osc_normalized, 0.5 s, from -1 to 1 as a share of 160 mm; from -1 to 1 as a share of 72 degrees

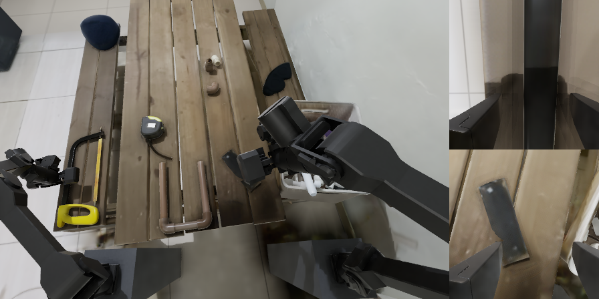R 256 -116 172, 39 15 -91, 32 -95 -2, 47. L 345 657 -250, 10 -2 -99, 10 -99 3, 47. Camera 59 4 655, 41 -2 -91, -4 -100 0

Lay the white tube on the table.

[0.048, -0.326, -0.193, -0.024, 0.056, -0.080, -0.11, -0.052, -0.055, 0.397, 0.001, 0.002, 0.000, -0.09]
